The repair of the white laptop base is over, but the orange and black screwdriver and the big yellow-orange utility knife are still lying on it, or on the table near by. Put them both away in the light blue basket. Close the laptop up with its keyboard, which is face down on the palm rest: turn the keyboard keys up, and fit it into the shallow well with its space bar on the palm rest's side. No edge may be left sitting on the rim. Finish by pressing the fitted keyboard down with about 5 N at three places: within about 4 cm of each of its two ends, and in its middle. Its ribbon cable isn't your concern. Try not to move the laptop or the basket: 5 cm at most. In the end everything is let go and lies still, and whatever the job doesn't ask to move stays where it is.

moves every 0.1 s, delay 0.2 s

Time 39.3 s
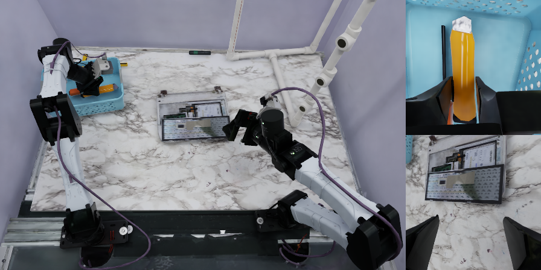C561 R534702369460548578588545518088 L407731425550582527536509407032

L494518499
L493514501
L493512500
L494509501
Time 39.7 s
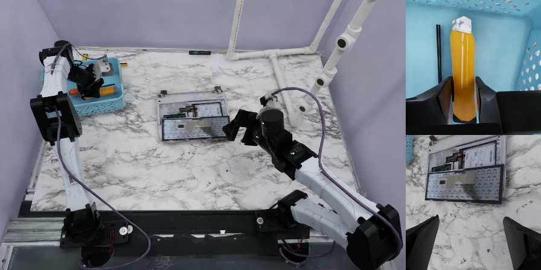C561 R534702369460548578588545518088 L407734424550582526536507407032

L494509500
L494509500498499501515
L494509499498499501515
L494509499498499501513
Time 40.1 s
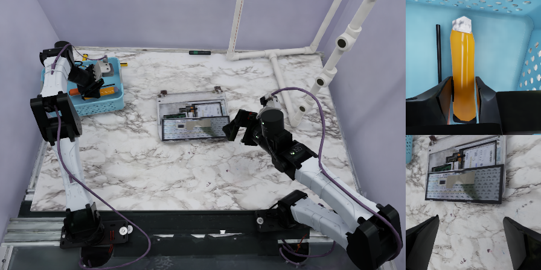C561 R534702369460548578588545518088 L407734424550582526536508407032

L494507501
L494504501
L495501502
L497498501
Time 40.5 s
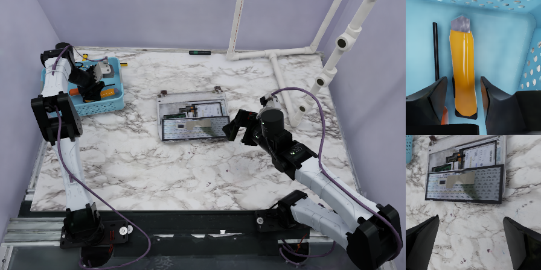C561 R534702369460548578588545518088 L406737424550583525536507407046

L499497501
L501498500
L501498499
L502500499
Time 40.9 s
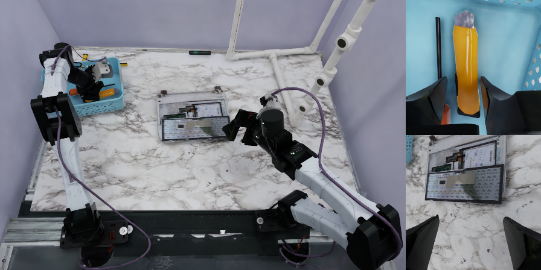C561 R534702369460548578588545518088 L405736425549583526537508407046

L502500499
L502500499
L502500499
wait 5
R512500500499504498500 L501484500504500500500
R524501500498507497500 L500469500507500501500
R534501499498510496500 L500455500510500501500
R530500499498508496500 L500451503512500502500
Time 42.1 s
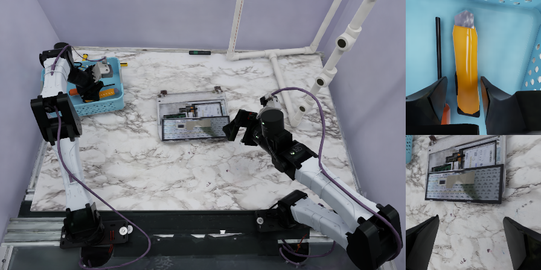C561 R535703369462548579588544516088 L405737423549583525537506407046

R529502495497508495500 L499441507515500502500
R530505494496508493500 L499440506515500502500
R535505493495509493500 L500441505515500501500
R530502494497508494500 L501453503512500501500
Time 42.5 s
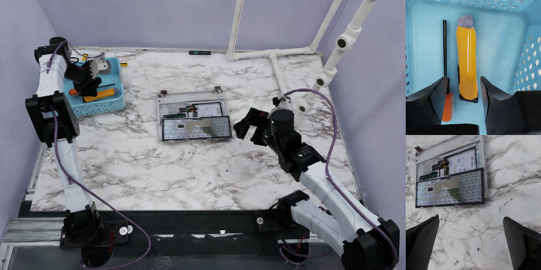C561 R545702369471550581590543506088 L405724424547582532537515408046

R532501492496509493500 L504452501512501500500
R533501490496509493500 L506449500513501500500
R537501489496511493500 L508449499513501499500
R529499492497508494500 L518447497513502498500
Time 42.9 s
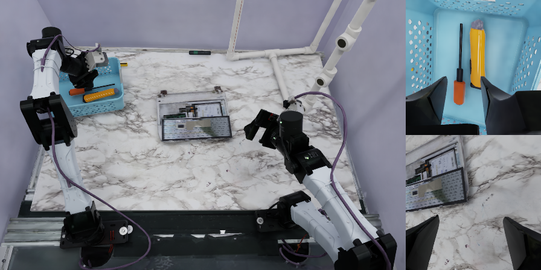C561 R554704368481554582592539495088 L405713424545580539536523410046

R515499494498504495500 L527446496513503498500
R505499497498500496500 L527457496510503497500
R503499498499500497500 L537467493508503496500
R502498499 L546475492506504495500
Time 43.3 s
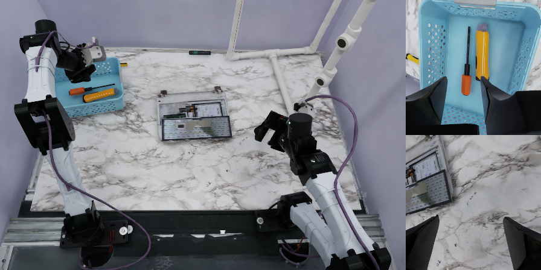C561 R561704366489556582592536487088 L407701422544577545535532412046

R502497499 L548482489504503494500
R501497500 L550481490505503494500
R501497500 L549481491505503494500
L549483489504503493500
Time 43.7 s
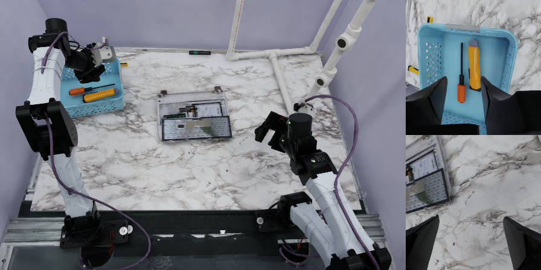C561 R561704366490557582593535487088 L420698418548576543532531410046

L539484493504502494500
L540487492503502494500
L542488491503502494500
L548489487502502494500
